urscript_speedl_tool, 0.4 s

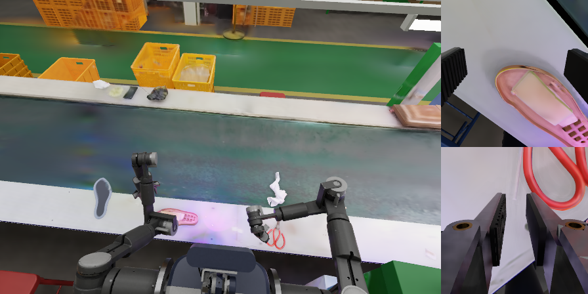R 248 1208 394, 24 94 23, 71 -1 -70, 17. L -374 1122 577, -4 100 -3, 80 5 60, 75. Camera 1301, 2 77 64, 100 -2 0

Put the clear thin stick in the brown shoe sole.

speedl(in_tool([0.006, 0.003, 0.005, 0.00, 0.01, -0.01]), a=5) # right
rq_move(208) # right
speedl(in_tool([0.000, 0.000, 0.000, 0.00, 0.00, 0.00]), a=5) # left
rq_move(0) # left
